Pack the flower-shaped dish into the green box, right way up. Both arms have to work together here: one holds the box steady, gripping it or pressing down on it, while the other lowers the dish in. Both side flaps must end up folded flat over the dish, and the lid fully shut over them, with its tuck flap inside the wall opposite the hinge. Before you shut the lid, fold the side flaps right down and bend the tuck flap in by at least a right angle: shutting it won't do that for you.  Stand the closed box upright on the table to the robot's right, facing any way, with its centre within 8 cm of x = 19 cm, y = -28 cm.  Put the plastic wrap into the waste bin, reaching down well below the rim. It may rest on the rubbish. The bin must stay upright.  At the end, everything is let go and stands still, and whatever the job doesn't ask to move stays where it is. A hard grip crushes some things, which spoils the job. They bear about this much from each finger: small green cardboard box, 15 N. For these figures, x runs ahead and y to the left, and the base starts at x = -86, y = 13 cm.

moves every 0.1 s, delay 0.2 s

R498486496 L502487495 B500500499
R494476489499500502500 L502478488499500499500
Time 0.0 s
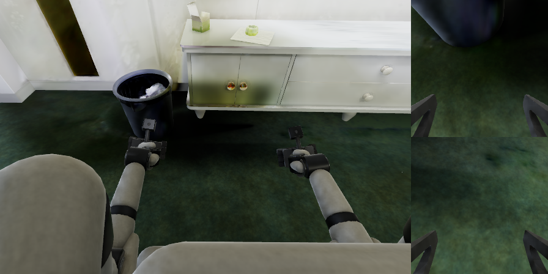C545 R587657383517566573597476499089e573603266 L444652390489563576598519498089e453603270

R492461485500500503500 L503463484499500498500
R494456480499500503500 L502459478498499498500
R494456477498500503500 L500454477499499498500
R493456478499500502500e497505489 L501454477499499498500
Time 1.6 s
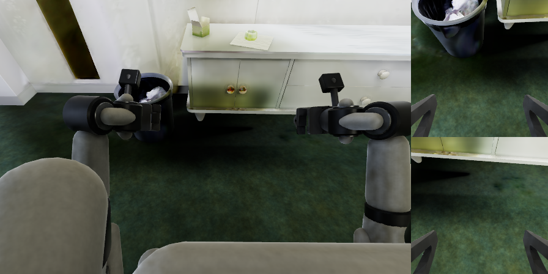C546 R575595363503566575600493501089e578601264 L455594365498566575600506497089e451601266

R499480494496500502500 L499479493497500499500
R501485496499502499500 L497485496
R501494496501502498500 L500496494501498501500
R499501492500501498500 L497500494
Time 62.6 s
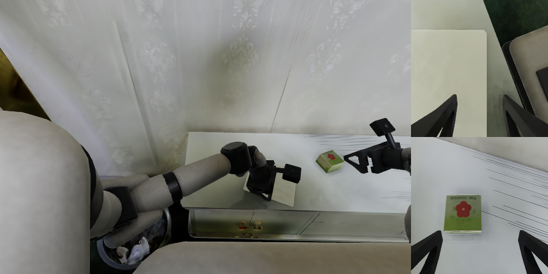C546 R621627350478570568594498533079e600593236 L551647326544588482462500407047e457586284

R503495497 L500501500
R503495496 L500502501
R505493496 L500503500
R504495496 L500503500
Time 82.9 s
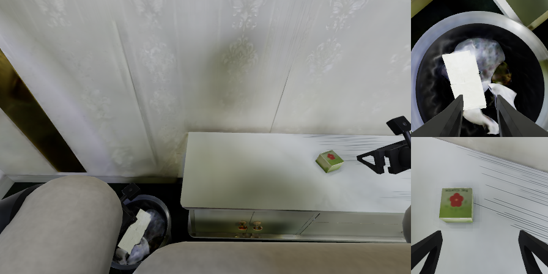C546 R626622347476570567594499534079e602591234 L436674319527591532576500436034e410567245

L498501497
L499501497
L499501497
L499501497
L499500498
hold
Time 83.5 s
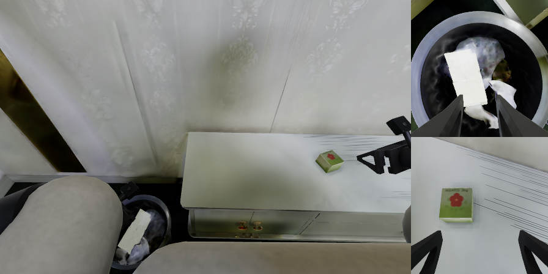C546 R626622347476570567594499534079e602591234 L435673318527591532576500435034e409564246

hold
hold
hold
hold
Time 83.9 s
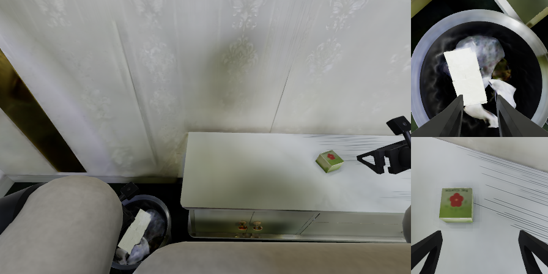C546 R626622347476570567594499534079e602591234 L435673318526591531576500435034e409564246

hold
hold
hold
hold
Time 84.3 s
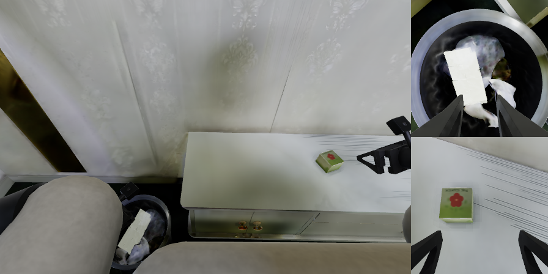C546 R626622347476570567594499534079e602591234 L435673318526591531576500435034e409564246

hold
hold
hold
hold
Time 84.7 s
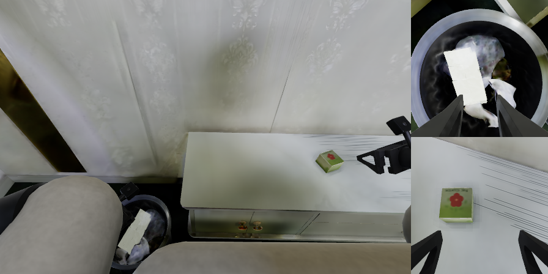C546 R626622347476570567594499534079e602591234 L435673318526591531576500435034e409564246

done
